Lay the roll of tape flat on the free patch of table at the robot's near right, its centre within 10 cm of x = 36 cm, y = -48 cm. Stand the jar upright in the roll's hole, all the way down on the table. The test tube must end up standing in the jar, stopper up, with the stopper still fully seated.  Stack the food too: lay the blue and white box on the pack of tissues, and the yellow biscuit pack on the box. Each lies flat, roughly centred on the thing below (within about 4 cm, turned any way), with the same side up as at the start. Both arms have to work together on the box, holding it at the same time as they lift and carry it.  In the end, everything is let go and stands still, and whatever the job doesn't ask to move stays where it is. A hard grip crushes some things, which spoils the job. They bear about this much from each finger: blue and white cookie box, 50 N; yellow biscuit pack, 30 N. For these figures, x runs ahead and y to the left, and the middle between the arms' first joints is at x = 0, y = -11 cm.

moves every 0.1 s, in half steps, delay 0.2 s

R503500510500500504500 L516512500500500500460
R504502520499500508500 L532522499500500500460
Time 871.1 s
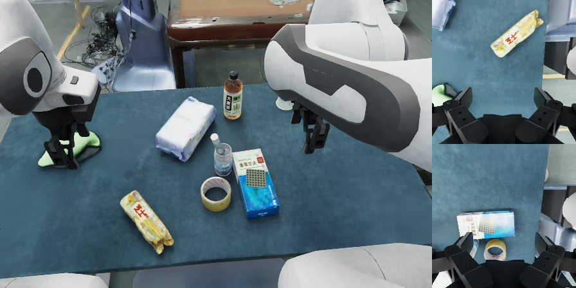C552 R549627350500600498510498401085e558541235 L425628343499600499504499400085e433541227

R507502533499500512500 L554538501500498500460
R509504537499500514500 L560542502500498500468
R506502539499500514500 L560542504500498498478
R508502541498500516500 L558542502502498498487
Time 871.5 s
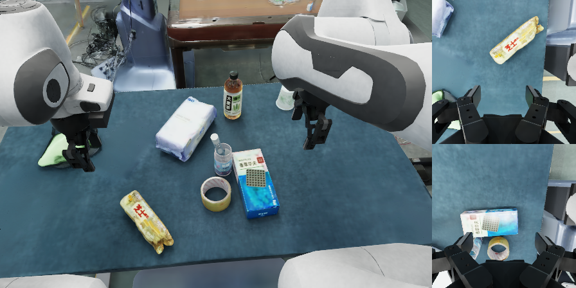C552 R550628355494600497510498400085e559539239 L432633343498600498504499400058e433540227

R506502545498500516500 L558542502
R508502545498500518500 L560544500
R505500531499500512500 L542528502
R505500531499500512500 L540528504
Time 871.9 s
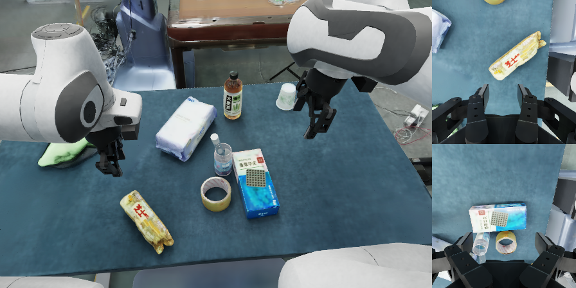C552 R552628363483599497509498400085e560536248 L445641343499600499505499400040e433539231

R505500537501500514500 L548532503
R510504547498500518500 L566546500
R509504535499500510500 L544534500
R503502530499498510500 L538528502
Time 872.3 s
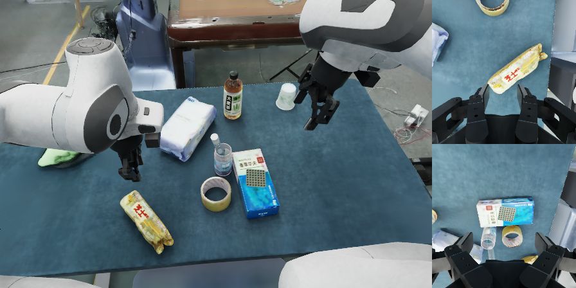C552 R553628368475597497509499400085e561534255 L452646343499600499505499400040e433537235

R501498534501500514500 L546532502500496498500
R512502545498500518500 L566546500
R511504535497498512500 L546532502
R503500532499498512500 L540526504
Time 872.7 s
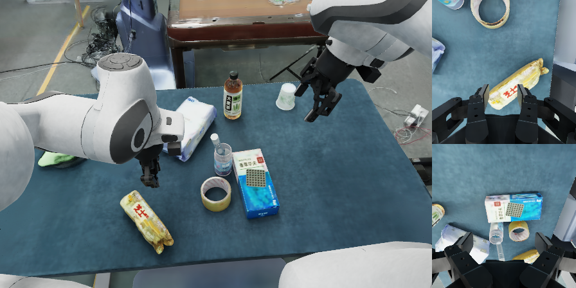C552 R554628375466594497509500400085e562533263 L462653343499600499506500400040e434535241

R503498534499500514500 L546530502
R512502545498502518500 L564546498
R509504535499500512500 L546534502
R503500532499498512500 L540526504
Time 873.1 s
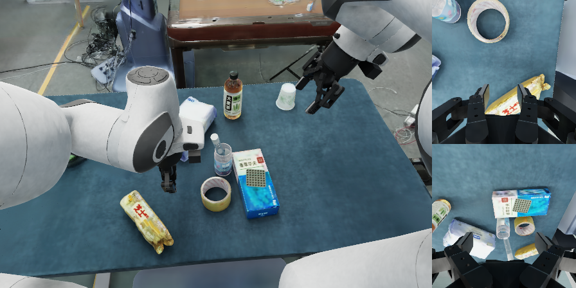C552 R557629384456590496509500400085e562533274 L474662342499600499506499400040e437534251

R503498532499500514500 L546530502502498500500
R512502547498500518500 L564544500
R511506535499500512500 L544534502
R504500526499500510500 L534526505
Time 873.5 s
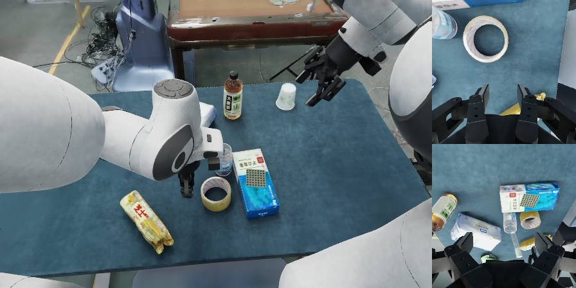C552 R558629391448585496508500400085e561534284 L484668342500600500507500400040e440533261

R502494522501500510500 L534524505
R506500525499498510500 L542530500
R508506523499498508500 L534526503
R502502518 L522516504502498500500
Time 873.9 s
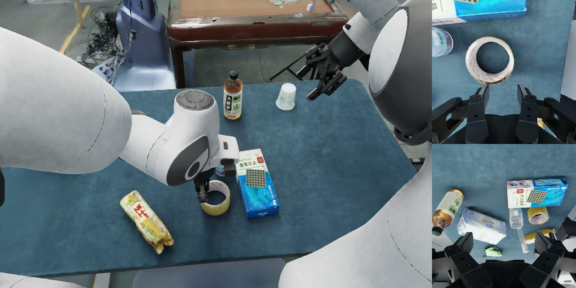C552 R559629396441581495508500400085e561536292 L492674342500600500507500400040e442534270

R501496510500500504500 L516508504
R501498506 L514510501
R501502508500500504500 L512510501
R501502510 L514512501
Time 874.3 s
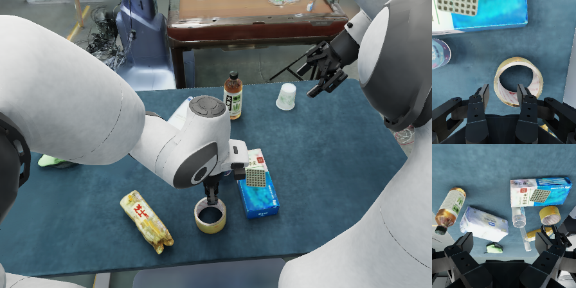C552 R560630399439579495509500400085e561537297 L497677342500600501508501400040e443535276

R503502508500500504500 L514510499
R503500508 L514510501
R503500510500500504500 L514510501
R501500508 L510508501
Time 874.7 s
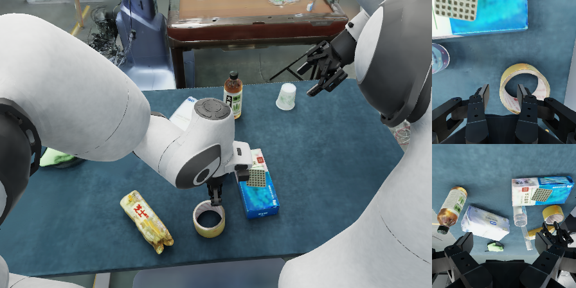C552 R560630400437578495508500400085e561538299 L499679342500600501508501400040e444536279

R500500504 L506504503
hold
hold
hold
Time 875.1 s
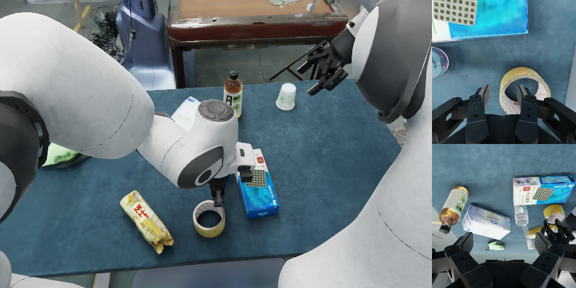C552 R561630402436577495508500400085e561539300 L501680343500600501508501400040e444536281

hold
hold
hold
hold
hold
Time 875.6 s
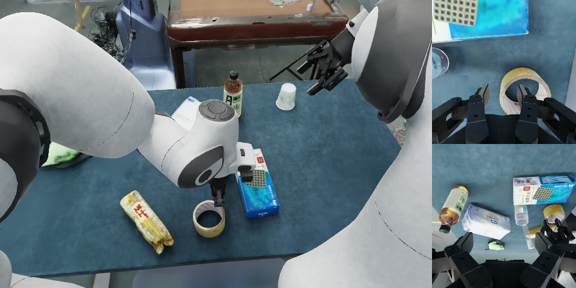C552 R560630402436577495508500400085e561539300 L501680343500600501508501400040e444537282

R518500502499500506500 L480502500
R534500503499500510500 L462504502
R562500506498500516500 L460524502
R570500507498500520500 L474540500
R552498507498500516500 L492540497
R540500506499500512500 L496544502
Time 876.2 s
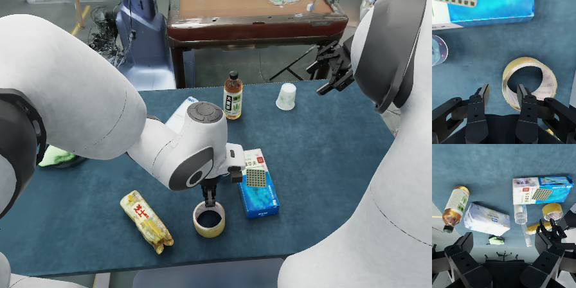C552 R569630402430571495508500400085e564541306 L495683343500600501508501400040e444537283

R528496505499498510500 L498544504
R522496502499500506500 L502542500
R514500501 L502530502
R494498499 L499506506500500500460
